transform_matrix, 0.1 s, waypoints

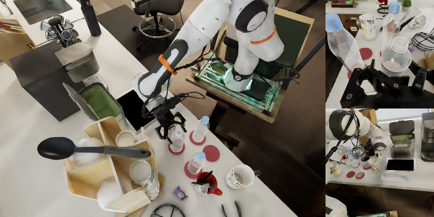R 569 -88 127, 24 84 -49, 96 -28 -1, 88. Camera 878 29 923, -43 -29 -85, -56 83 0
matrix: 0.145 0.961 0.237 0.569 0.471 -0.278 0.837 -0.088 0.870 -0.010 -0.492 0.127; gripper: 0.088

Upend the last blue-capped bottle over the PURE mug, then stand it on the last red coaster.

matrix: 0.142 0.961 0.237 0.560 0.478 -0.276 0.834 -0.119 0.867 -0.005 -0.499 0.151
